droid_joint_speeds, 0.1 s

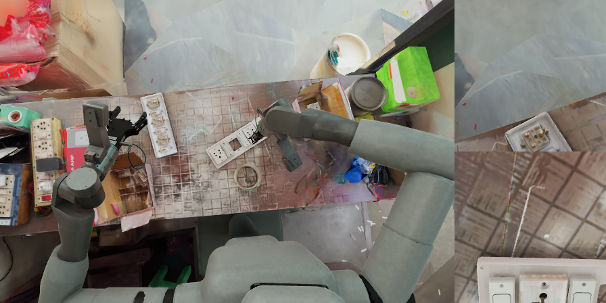R joints 105 23 -119 -91 -21 -52 46, 396 -51 58, 1 9 -100, -50 86 8, 4. L joints 13 65 -21 -125 -80 55 12, 467 330 195, 78 -23 -58, -28 -96 0, 70. Camera 266 72 927, 10 -2 -100, -7 -100 1

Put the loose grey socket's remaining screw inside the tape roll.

[0.28, -0.03, -0.02, -0.34, 0.56, 0.12, 0.23, 0.99, 0.00, 0.00, 0.00, 0.00, 0.00, 0.00, 0.00, 0.00]
